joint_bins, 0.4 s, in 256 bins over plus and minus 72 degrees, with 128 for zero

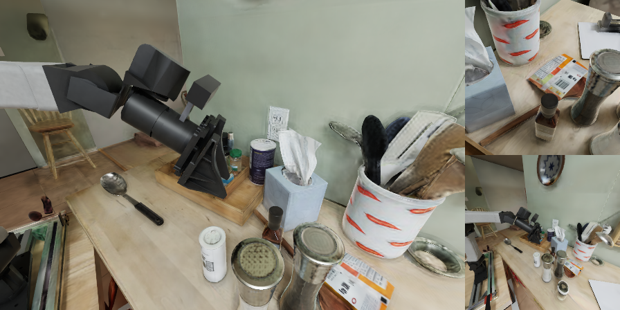R joints -28 97 94 -31 15 9, 402 -256 197, 58 -60 -55, -71 -70 1, 53. Camera 233 -485 414, 57 67 -48, 76 -65 -1

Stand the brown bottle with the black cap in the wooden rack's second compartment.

128 129 129 128 128 128 187
